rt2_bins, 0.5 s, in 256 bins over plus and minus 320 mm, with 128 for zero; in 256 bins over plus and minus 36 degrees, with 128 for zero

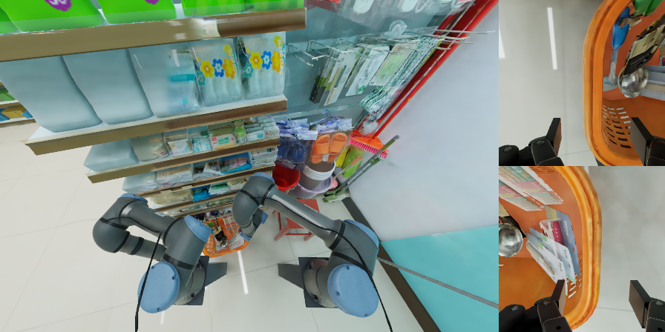R 325 44 317, -23 4 -97, 24 -97 -10, 60. L 208 463 294, -8 -26 -96, 23 -94 24, 64. Camera 67 11 1597, 56 2 -83, 1 -100 -1

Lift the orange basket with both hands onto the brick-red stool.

0 125 129 110 128 128 128 95 125 122 111 128 128 130 95
